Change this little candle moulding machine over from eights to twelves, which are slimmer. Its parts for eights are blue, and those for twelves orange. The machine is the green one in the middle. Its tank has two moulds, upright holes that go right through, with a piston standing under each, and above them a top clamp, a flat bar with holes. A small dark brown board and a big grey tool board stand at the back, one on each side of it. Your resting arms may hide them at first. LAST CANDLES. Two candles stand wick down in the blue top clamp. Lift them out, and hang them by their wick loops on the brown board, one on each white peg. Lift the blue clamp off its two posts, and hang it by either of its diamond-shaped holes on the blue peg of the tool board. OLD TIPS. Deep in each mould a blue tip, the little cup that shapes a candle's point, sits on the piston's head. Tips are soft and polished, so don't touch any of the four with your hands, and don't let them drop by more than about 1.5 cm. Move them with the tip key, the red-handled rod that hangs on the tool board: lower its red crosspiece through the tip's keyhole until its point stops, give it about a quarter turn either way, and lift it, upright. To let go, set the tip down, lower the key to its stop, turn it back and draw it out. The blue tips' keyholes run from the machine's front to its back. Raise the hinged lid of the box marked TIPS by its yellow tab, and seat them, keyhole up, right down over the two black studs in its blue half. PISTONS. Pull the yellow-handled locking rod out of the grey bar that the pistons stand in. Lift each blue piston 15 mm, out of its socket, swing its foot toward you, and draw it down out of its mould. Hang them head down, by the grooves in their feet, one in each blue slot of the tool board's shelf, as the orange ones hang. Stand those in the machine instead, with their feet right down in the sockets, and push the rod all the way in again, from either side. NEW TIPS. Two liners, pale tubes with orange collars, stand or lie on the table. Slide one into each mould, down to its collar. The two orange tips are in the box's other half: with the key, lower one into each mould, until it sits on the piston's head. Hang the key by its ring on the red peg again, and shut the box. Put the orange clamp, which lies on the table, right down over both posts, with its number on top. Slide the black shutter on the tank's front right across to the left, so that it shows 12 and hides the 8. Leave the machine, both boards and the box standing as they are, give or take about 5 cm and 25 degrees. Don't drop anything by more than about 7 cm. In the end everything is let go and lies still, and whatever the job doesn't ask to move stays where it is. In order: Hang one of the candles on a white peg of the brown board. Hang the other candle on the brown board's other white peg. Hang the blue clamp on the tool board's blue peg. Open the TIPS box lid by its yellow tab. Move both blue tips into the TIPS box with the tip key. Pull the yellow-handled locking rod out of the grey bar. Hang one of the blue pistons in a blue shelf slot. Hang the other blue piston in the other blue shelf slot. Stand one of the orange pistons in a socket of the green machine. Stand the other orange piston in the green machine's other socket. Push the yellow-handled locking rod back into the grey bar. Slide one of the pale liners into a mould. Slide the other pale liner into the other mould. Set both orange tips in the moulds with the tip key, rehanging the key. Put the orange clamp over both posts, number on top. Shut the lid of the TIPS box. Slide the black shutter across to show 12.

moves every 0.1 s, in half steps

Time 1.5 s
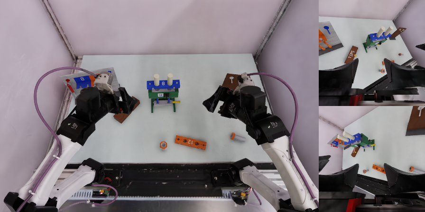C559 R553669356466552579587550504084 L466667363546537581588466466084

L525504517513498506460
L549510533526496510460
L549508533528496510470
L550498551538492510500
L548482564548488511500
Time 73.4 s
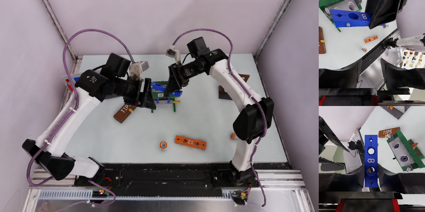C559 R506670373415552493532562571038 L490661350565572524573448456060

R499464464455532521490 L501528530557500532500
R499466464454532519490 L499526533559498532500
R499466466454532519490 L499524533559498532500
R499468468454532519490 L499520535561496529500
R499470466454532519490 L499516535561496529500
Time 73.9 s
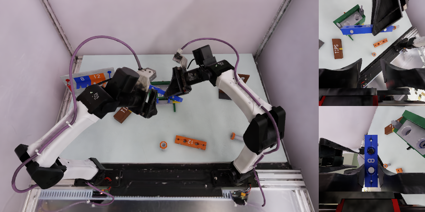C559 R506667365411545497539581544038 L491663349556570543576476440060

R499470466454532519490 L499514536561496529500
R499470466454532517490 L499510536561496529500
R499470468454532517490 L499510536563494529500
R499474468454532517490 L501510534563494529500
R497480478468524513490 L501506532563494527500
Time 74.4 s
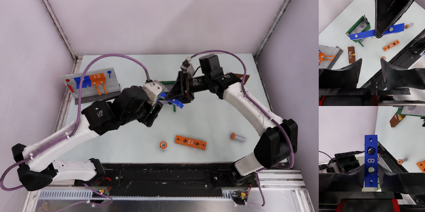C559 R507664357408538503538592508038 L492666349549560564573511433060

R495486491481518509490 L501500532563494527500
R495490505493512505490 L501498530564494525500
R497500509499508504490 L500496528564494525500
R499504506500506502490 L500496526564494525500
R501506506502506502490 L500490524564492523500
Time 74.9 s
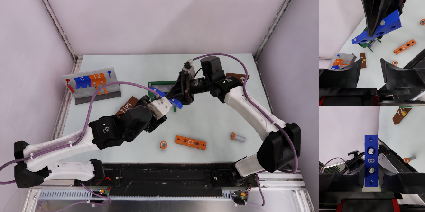C559 R506662357407536505536593500038 L492667349545542578566543438060

R501506504 L499490522564492523500
L499490520564494523500
R500496502 L498488516564494523500
R500496502 L498484514564494521500
L501482510563494519500
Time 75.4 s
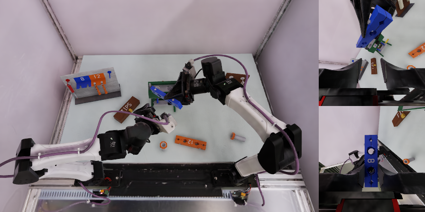C559 R506662357407535507535594501038 L493669350544523587556569454060

L501480508562496519500
L501480506561496517500
L501480504561496517500
L502486502560498519500
L502488498560498519500
